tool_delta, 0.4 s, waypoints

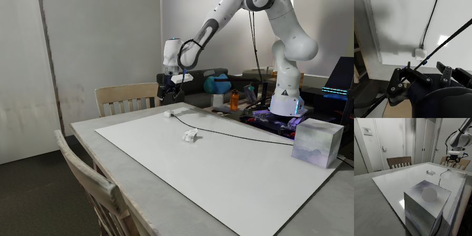R -52 336 1250, -10 99 10, -69 0 -72, 87. Camera 421, 0 32 95, 100 0 0

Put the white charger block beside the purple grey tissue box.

R507499558500500498492
